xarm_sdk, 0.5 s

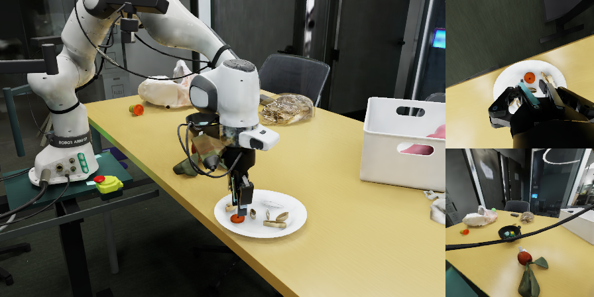R 245 -636 39, 0 -2 -100, 30 96 -2, 42. Camera -214 -1319 540, 48 79 -39, 85 -52 -1
arm.set_servo_cartesian([245.0, -635.7, 39.2, -178.8, 0.5, 162.8])
arm.set_gripper_position(430)

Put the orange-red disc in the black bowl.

arm.set_servo_cartesian([242.9, -636.6, 17.5, -180.0, 0.2, 162.3])
arm.set_gripper_position(431)
